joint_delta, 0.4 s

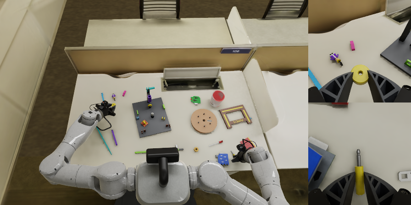R joints -3 37 -27 -108 36 33 40, 159 -519 12, 24 9 -97, 36 -93 0, 12. L joints 46 -13 -27 -98 -71 19 -10, 522 297 105, 69 -39 -61, -50 -87 0, 29. Camera -106 45 1272, 48 -3 -87, -4 -100 1

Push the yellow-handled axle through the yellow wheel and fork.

R493503514496498509513488 L497498495489468529523471
